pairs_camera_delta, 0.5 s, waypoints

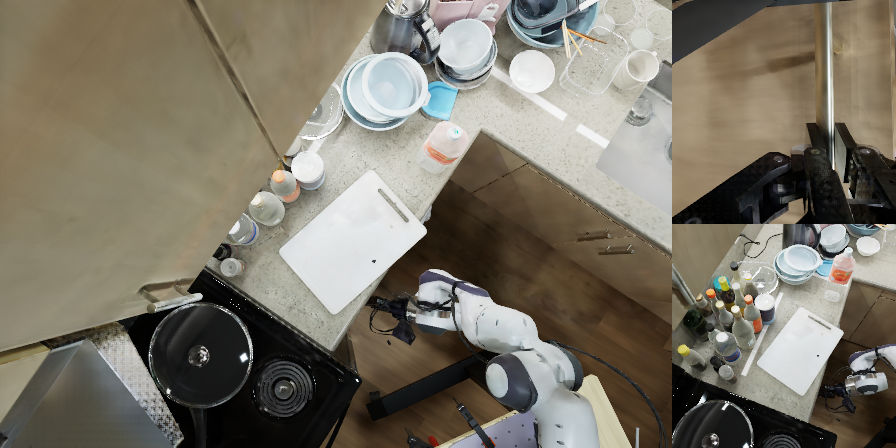R 89 255 1628, -86 -7 50, -44 -37 -82, 13. Camera 1436, 0 -8 -100

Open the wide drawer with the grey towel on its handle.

position x=+124 y=+82 z=-11 rotation rx=-7.7 ry=+4.1 rz=-5.6 grip=-12
